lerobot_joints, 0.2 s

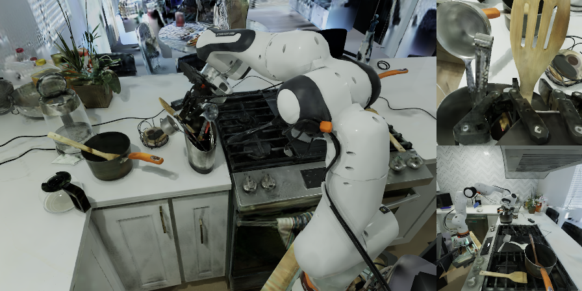R joints -25 14 2 -99 43 108 79, 640 -108 174, 26 61 -75, 88 -46 -7, 36. Camera 0 452 769, 49 -58 -65, -77 -64 0
{"j1.pos": -25.2, "j2.pos": 14.0, "j3.pos": 1.7, "j4.pos": -99.5, "j5.pos": 43.4, "j6.pos": 108.3, "j7.pos": 78.6, "grip.pos": 41}

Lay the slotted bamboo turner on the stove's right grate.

{"j1.pos": -25.4, "j2.pos": 12.8, "j3.pos": 1.9, "j4.pos": -101.6, "j5.pos": 45.3, "j6.pos": 109.9, "j7.pos": 77.7, "grip.pos": 41}
